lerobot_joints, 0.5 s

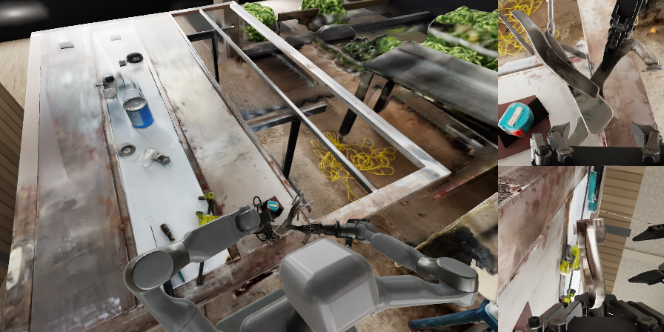R joints 23 -24 -89 111 -61 35 47, 341 -272 114, 54 83 -13, -13 23 96, 14. L joints 114 73 -94 -107 -90 31 20, 362 -164 164, 5 -57 -82, -97 15 -17, 72. Camera -13 156 1178, 58 -28 -77, -44 -90 0
{"right_j1.pos": 23.0, "right_j2.pos": -23.6, "right_j3.pos": -88.7, "right_j4.pos": 110.8, "right_j5.pos": -61.2, "right_j6.pos": 34.6, "right_j7.pos": 47.1, "right_grip.pos": 16, "left_j1.pos": 114.3, "left_j2.pos": 73.2, "left_j3.pos": -93.8, "left_j4.pos": -107.4, "left_j5.pos": -90.2, "left_j6.pos": 31.1, "left_j7.pos": 19.9, "left_grip.pos": 80}

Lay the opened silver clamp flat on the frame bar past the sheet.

{"right_j1.pos": 32.5, "right_j2.pos": -40.7, "right_j3.pos": -111.0, "right_j4.pos": 96.5, "right_j5.pos": -45.4, "right_j6.pos": 31.2, "right_j7.pos": 57.6, "right_grip.pos": 0, "left_j1.pos": 114.3, "left_j2.pos": 73.2, "left_j3.pos": -93.8, "left_j4.pos": -107.5, "left_j5.pos": -90.2, "left_j6.pos": 31.1, "left_j7.pos": 19.9, "left_grip.pos": 80}
